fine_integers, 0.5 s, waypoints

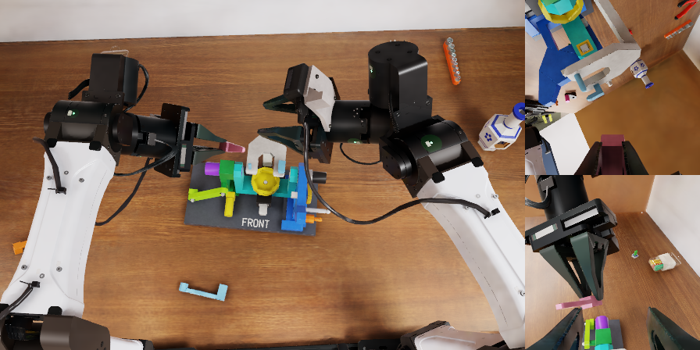R 334 7 351, 25 91 -33, 97 -23 8, 41. L 331 87 277, 14 -79 -60, 86 -20 47, 13. Camera 33 35 906, 36 -2 -93, -4 -100 1
33352,742,35138,-16348,-13626,-12402,4087,33095,8741,27711,19004,11915,-4218,1305

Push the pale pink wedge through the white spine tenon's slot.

30782,672,31271,-15065,-15953,-15318,4064,33095,8740,27712,19020,11912,-4225,0
